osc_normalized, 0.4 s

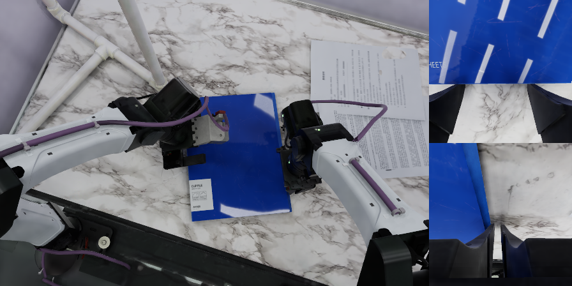R 253 -175 13, -6 -6 -100, 37 -93 4, 12. L 280 114 21, 17 -39 -91, -93 -38 -1, 91. Camera 129 -11 748, 23 7 -97, 29 -96 0

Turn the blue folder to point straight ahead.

[-0.151, 0.079, 0.000, -0.001, 0.004, -0.265, 0.72, 0.040, 0.017, -0.001, -0.006, 0.003, -0.266, -1.00]
